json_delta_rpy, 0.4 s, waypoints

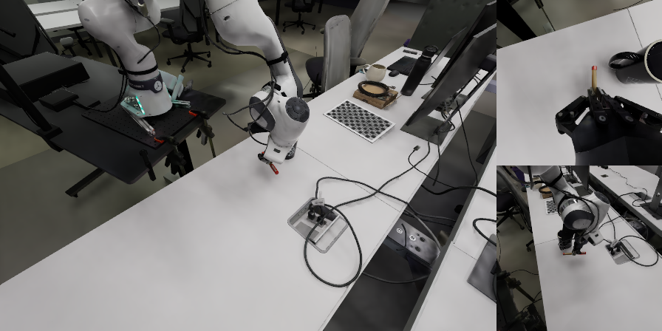R 529 42 60, -28 25 -93, 62 79 3, 12. Camera 741 -531 681, -32 60 -73, 88 48 0

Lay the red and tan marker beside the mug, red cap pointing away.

{"arm": {"position": {"x": 66.6, "y": 37.7, "z": -3.9}, "rotation": {"roll": -1.6, "pitch": 1.2, "yaw": 26.2}, "grip": 0.00}}
